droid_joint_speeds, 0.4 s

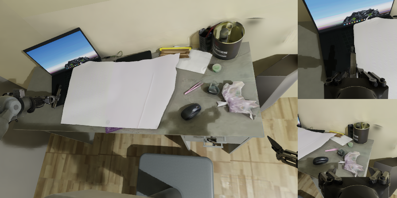R joints 43 -54 -66 125 55 -33 -51, 300 -436 235, 74 33 -58, 41 -91 -1, 89. L joints -34 -2 83 -84 -84 38 5, 499 583 71, 56 1 -83, 1 -100 0, 21. Camera 157 -201 850, 37 27 -89, 9 -96 -26

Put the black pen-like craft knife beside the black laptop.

[0.00, 0.00, 0.00, 0.00, 0.00, 0.00, 0.00, 0.00, -0.02, 0.25, -0.01, -0.14, -0.36, 0.03, -0.46, 1.00]
